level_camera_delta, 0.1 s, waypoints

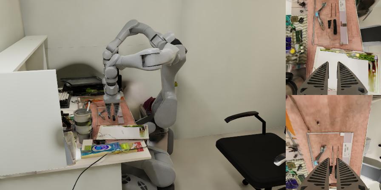R -255 708 1857, 5 96 -29, 99 -1 15, 20. L -194 689 1514, -4 97 26, 99 0 14, 27. Base. Camera 805, 0 34 94, 100 0 0

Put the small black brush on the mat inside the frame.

R495487531499501501503 L500500500500500499501 B500500500
